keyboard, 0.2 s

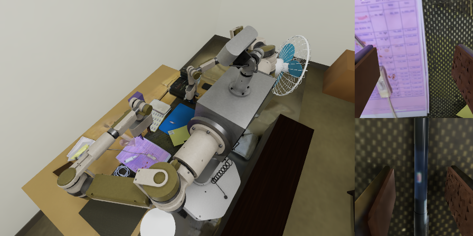R 128 929 845, 13 99 -6, -43 0 -90, 38. L -202 828 470, 0 100 0, 62 -1 78, 56. Camera 951, 0 81 59, 100 0 0

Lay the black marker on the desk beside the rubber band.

R> d1 f5 w1 x2
